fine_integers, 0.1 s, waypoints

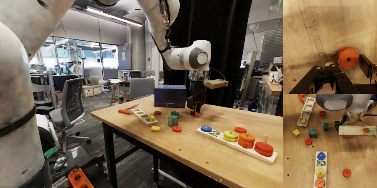R 678 7 18, 0 0 -100, -100 8 0, 36. Camera 64 -299 254, 62 75 -21, 77 -64 -2
67762,669,1791,-21255,23089,31,3608

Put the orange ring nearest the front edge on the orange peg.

66480,-866,6791,-21328,23102,15,37
